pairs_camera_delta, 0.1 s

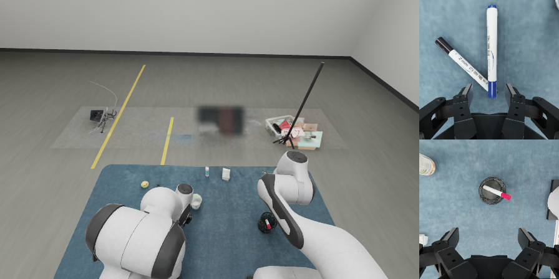R 290 286 871, -4 70 72, -6 71 -70, 85. L -177 471 1014, -21 77 60, 97 9 22, 47. Camera 1124, 3 -69 -72

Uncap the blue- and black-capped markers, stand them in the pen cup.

L: position x=+1 y=+26 z=+9 rotation rx=-1.0 ry=+0.4 rz=-1.1 grip=+1
